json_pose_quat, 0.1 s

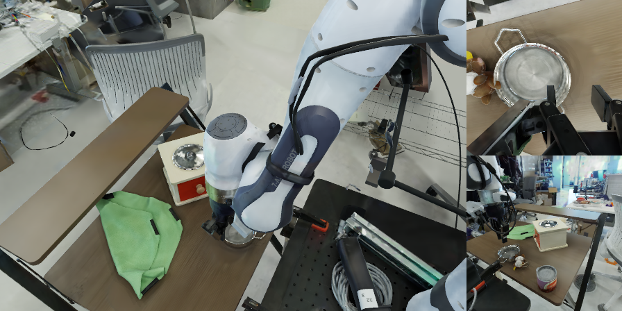R 480 17 78, 1 0 -100, 17 99 1, 43. Camera 247 396 829, 33 -59 -74, -87 -49 0
{"arm": {"position": [0.480, 0.017, 0.078], "rotation": [0.003, 0.086, 0.996, 0.002], "gripper": 0.043}}

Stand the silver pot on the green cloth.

{"arm": {"position": [0.483, 0.016, 0.069], "rotation": [0.002, 0.085, 0.996, 0.003]}}
